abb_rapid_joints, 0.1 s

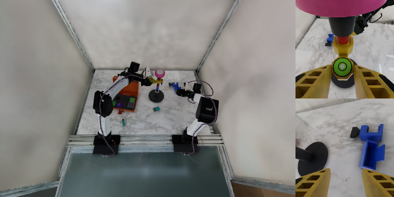R joints -14 99 50 0 -43 -10, 415 -297 90, 64 53 -56, 36 -85 -39, 47. L joints -27 114 101 -30 45 33, 405 -46 245, 13 -87 -47, -99 -14 0, 32. Camera -172 13 969, 50 -2 -87, -1 -100 2
T_ROB_R: MoveAbsJ [-13.6,98.8,50.2,-0.3,-42.8,-10.5], vmax, fine, tool0;
T_ROB_R: g_MoveTo 47.2;
T_ROB_L: MoveAbsJ [-26.9,113.6,101.3,-29.7,44.9,33.2], vmax, fine, tool0;
T_ROB_L: g_MoveTo 31.6;

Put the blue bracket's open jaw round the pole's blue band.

T_ROB_R: MoveAbsJ [-14.2,101.3,47.7,6.0,-32.9,1.4], vmax, fine, tool0;
T_ROB_R: g_MoveTo 48.4;
T_ROB_L: g_MoveTo 0.0;
